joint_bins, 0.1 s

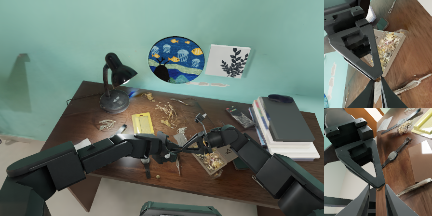R joints -47 26 65 -53 -108 54 63, 449 -52 106, -24 91 -35, 71 -8 -70, 23. L joints 47 -28 -71 87 -6 -27 3, 449 -32 104, 27 -86 -44, -69 15 -71, 10. Camera 35 25 811, 65 2 -76, 7 -100 3

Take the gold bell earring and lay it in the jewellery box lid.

128 128 128 128 128 128 128 59 128 128 128 128 128 128 128 17
